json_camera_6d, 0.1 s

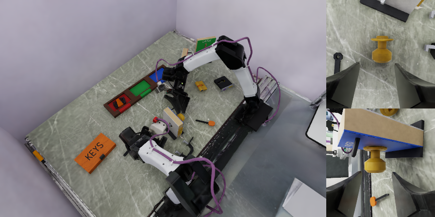R 82 13 1018, -26 93 -26, -35 16 92, 55. L -41 163 936, 33 -14 93, 87 43 -24, 63. Camera 939, 0 -54 -84
{"right": {"position": [0.082, 0.013, 1.018], "rotation": [-0.899, -0.329, -0.290, -0.355, 0.156, 0.922], "gripper": 0.055}, "left": {"position": [-0.041, 0.163, 0.936], "rotation": [0.366, -0.892, -0.265, 0.871, 0.429, -0.241], "gripper": 0.063}}

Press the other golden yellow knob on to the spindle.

{"right": {"position": [0.082, 0.013, 1.018], "rotation": [-0.899, -0.328, -0.290, -0.354, 0.156, 0.922], "gripper": 0.055}, "left": {"position": [-0.034, 0.169, 0.939], "rotation": [0.322, -0.873, -0.367, 0.854, 0.435, -0.286], "gripper": 0.063}}
